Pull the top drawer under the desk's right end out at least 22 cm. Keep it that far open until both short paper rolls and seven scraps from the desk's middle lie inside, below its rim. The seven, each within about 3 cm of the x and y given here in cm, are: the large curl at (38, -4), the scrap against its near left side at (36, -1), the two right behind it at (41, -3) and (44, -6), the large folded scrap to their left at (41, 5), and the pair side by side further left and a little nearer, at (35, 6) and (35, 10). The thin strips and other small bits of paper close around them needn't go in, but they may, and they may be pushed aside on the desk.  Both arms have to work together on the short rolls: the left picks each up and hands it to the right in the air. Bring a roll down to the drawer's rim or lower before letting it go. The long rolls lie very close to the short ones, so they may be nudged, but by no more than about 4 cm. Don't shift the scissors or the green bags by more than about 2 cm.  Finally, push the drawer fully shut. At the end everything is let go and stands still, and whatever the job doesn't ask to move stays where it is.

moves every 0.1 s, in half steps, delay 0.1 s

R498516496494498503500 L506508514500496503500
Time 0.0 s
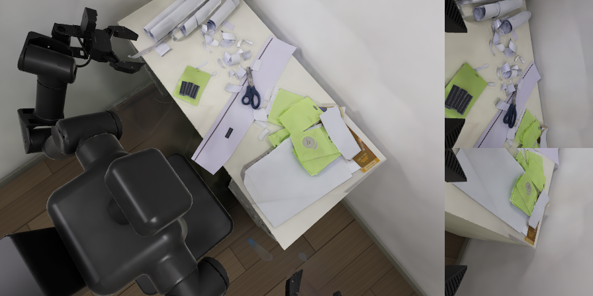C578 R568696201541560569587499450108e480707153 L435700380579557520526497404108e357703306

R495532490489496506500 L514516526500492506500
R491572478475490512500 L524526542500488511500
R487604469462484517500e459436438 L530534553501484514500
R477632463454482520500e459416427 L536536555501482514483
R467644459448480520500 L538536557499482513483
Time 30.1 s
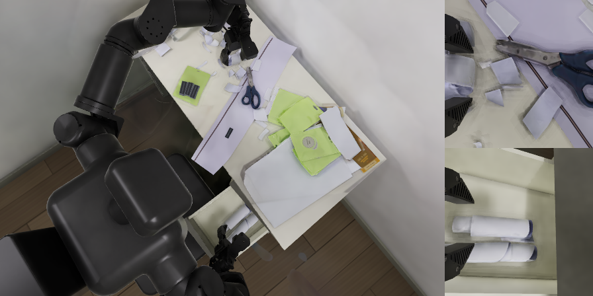C578 R506791217510592538571520432057e530669149 L512748399499600500407499464059e447649363

R457420425496494504488 L504494501501500499472
R448446406496494502488 L504496501501500499481
R430476384494494503480 L504496501501500499484
R429488382496494502485 L504496501499500499484
R426502377493494502479 L506488497499500499484
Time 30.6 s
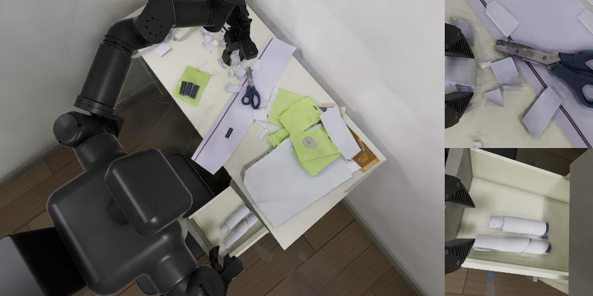C578 R494778195508592537575519437039e523652139 L512747399500600500407500464047e446648364

R426506380493494502485 L507480490
R438536408496494502480 L505456486
R451564430497494503486 L501440490
R470584467500494503485 L501446496
R481594485499496501491 L501460496
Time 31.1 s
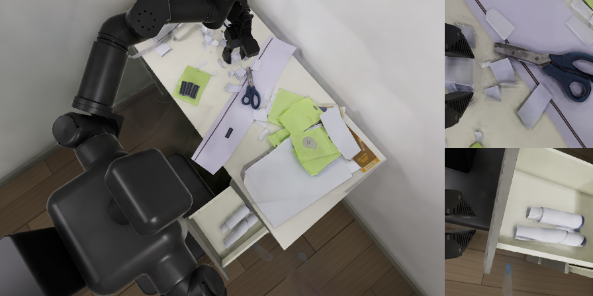C578 R483789175507594535577517438013e525663142 L512738397500600500407500464047e444643364

R489572500499498501493e509592541 L500478497
R487546502e503558530 L503490500
R494520500
R497506500
R494500497
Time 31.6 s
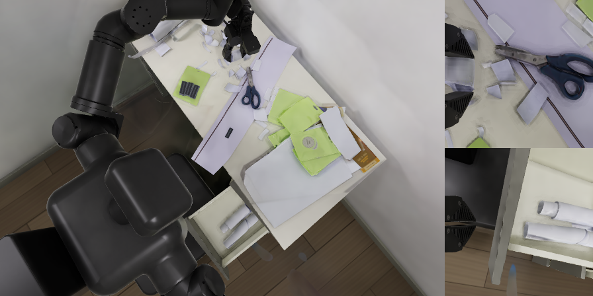C578 R483800175507594534577517439004e526678148 L512736397500600500407500464047e443640364

R494500497
R494500497
hold
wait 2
L501498484499496499490
L502498466497492500490
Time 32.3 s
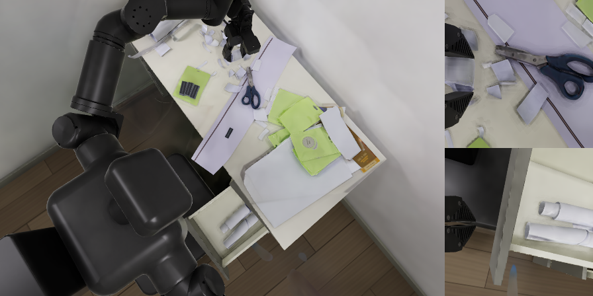C578 R482800175506594534577517439004e526678148 L512736395500600499407500462047e442639364

L504494428493482499490
L507494395487474496490
L506492367484470496490
L510490354483468498490
L510488348481468496490
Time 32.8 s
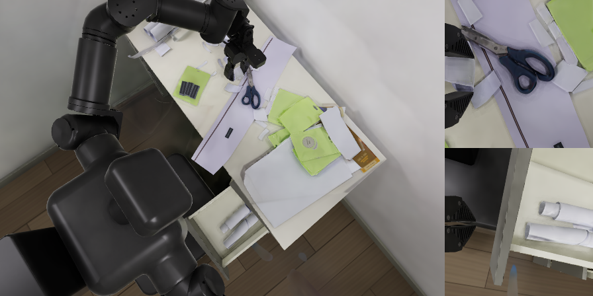C578 R482800175506594534577517439004e526678148 L514735368504599488420495440047e438634365

L510488351483466495490e487502505
L508488352483466498490e495514506
L510490345481468496490
L507492348483468495490
L504494351483470498490
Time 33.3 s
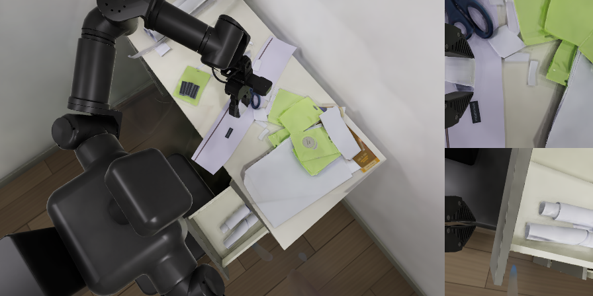C578 R482800175506594534577517439004e526678148 L517733329514596475445487418047e439635365

L501496354483474498490
L499500354486478498490
L492504353489484498490
L487506352490490496490
L479510352491498497490
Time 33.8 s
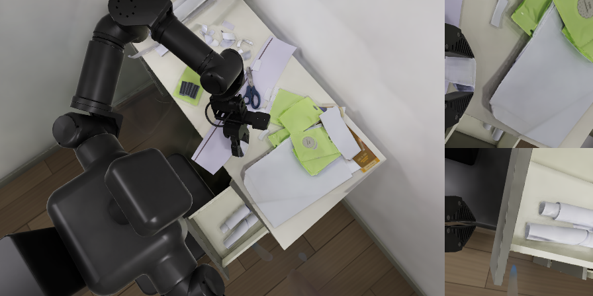C578 R482800175506594534577517439004e526678148 L517732292523592467462477410047e446641363

L470514353494504500490
L465516353499512499490
L460518354500518497490e575536452
L459532359501520496490e580546440
L461546363503522494490
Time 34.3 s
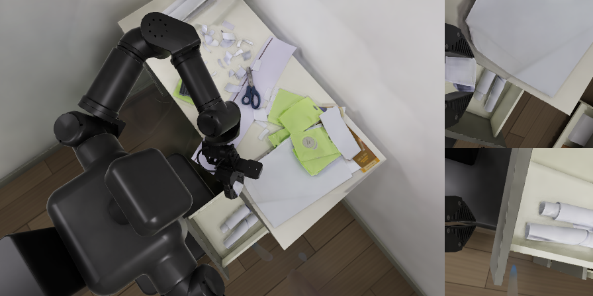C578 R482800175506594534577517439004e526678148 L510737255522591464453477415047e462649352

L468584397510522493490
L476618429515520490490
L483642468521516486490e532608439
L488650489522514485490e509620452
L490654499519512488490
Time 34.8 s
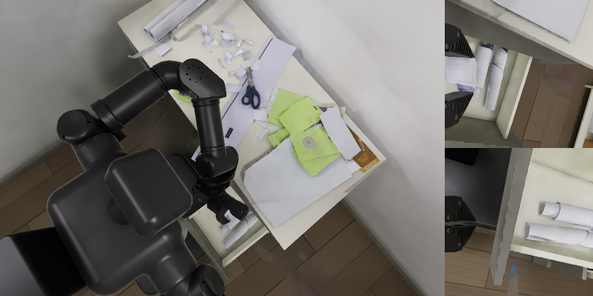C578 R482800175506594534577517439004e526678148 L507766239529592473437497422047e474670335

L489652500521512486490
L496642507524508486490e456638456
L493632505521506489490e439640454
L500616500519502488490
L500612506519500488490
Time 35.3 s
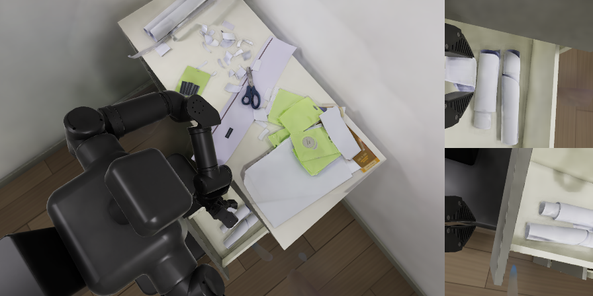C578 R482800175506594534577517439004e526678148 L508800241541590489432522431047e465699322

L503606506519500488490
L502606507521500489490e396602420
L496580502514498494490
L487560502510496498490
L493528502504496498518
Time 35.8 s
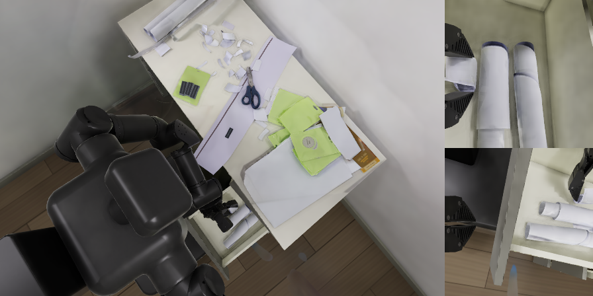C578 R482800175506594534577517439004e526678148 L512821244552585502434542438047e448719308

L487510496499496504518
L499500501499498501514
L501498501500500500506
hold
hold
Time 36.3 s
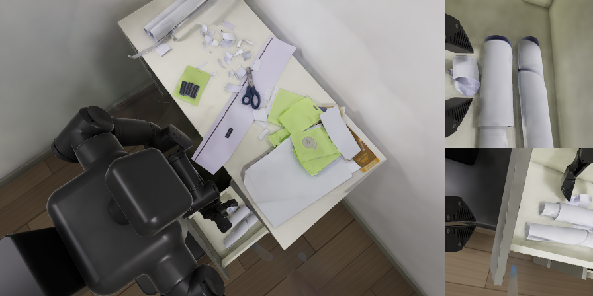C578 R482800175506594534577517439004e526678148 L510822243550586502434540436064e443722305

hold
hold
L499484501496500502500
L496470499493498505500
L495432493486498509500
L491400486479498514500
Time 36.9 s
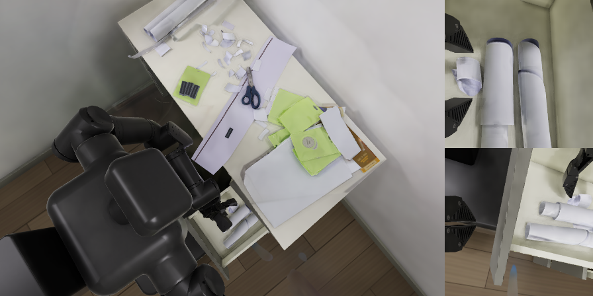C578 R482800175506594534577517439004e526678148 L507816242545589498433533434064e443721309

L498370487472496515500
L498356485471494517500
L505350491472490515500e493500513
L507350493474488514500
L506354497476486514500
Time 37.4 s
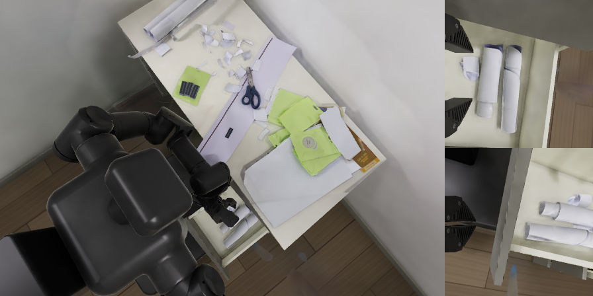C578 R482800175506594534577517439004e526678148 L504782240531593479433505426064e444719317

L508354494477486516500
L510352510478484518500e564450548
L515336519477482519500e576422589
L522342561481478518500e563404621
L529362595486476515500e538394633
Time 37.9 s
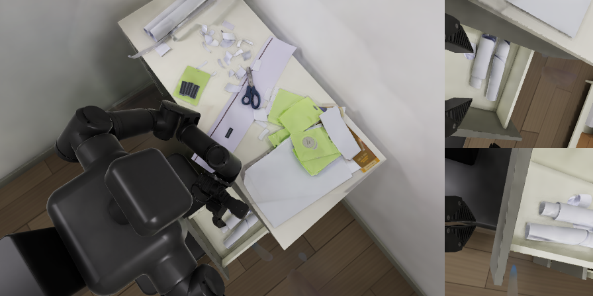C578 R482800175506594534577517439004e526678148 L504747240519591462445478420064e449711326

L543418624496478504500
L539458632499480501500
L537474640500478503500e460432591
L535478642500476503500e457428585
L530484647504472504500
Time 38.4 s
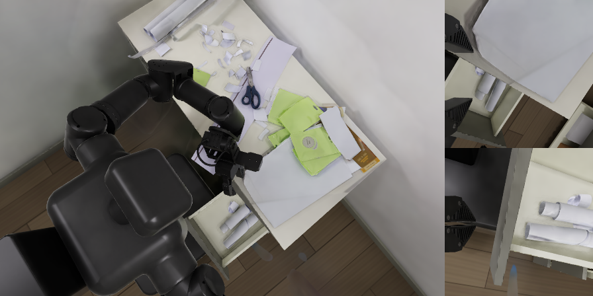C578 R482800175506594534577517439004e526678148 L513734274523590464462474411064e446692351

L521490642502470507500
L515492640500468508500
L510494637502464510500e445444547
L502498636503462511500e445440545
L497502639506460511500
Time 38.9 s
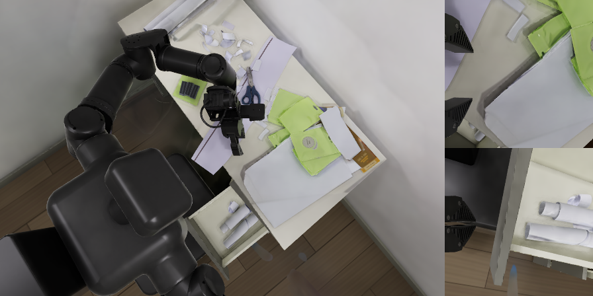C578 R482800175506594534577517439004e526678148 L516732309525593473492474404064e432680364

L490506635506458514483
L485508634505456515483
L485508634505456515487
L484510635505454515495e471460514
L484510635505454515500e478460512
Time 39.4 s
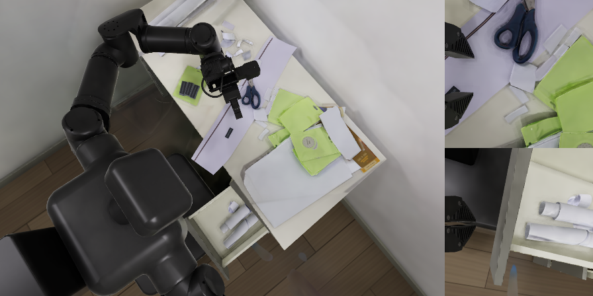C578 R482800175506594534577517439004e526678148 L512734343520597486533479408048e422672369

L481508638505454515500
L483508637503454517500
L483508637503454517500
L484508635505454515500
L483508634505454515500e530470500
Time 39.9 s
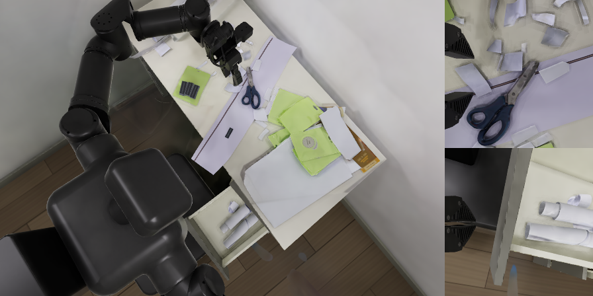C578 R482800175506594534577517439004e526678148 L508735378510599496569490429048e422665370

L484508624505458515500e540468498
L483506621506462514500
L488504584505472510500
L489504553502480507500
L498502523500492503500
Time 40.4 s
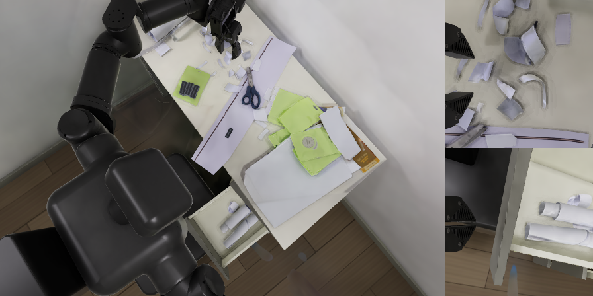C578 R482800175506594534577517439004e526678148 L505737402501600500587499451048e430662369

L497502509
hold
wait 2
L500518500
L500536500
L499552499
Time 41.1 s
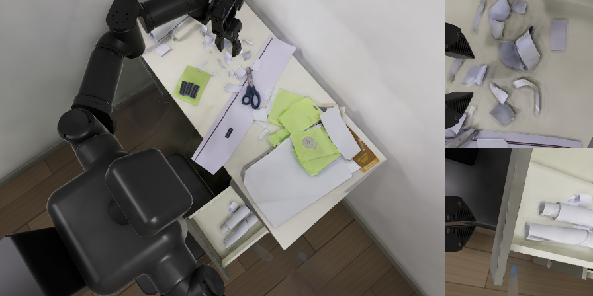C578 R482800175506594534577517439004e526678148 L505740403501600501588500452048e432662368

L497556497
L497548497
L496538499
L496518499499498501479
L497506497499500501479
